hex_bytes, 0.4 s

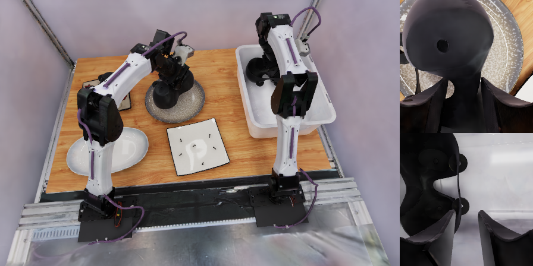R 294 690 662, 55 82 15, 5 15 -99, 32. L -103 715 612, 37 84 40, 73 0 -68, 39. Camera 847, -1 88 47, 100 1 0

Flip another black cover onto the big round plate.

76D7999CE8586E57EC8357668409D281B6A682FFFF
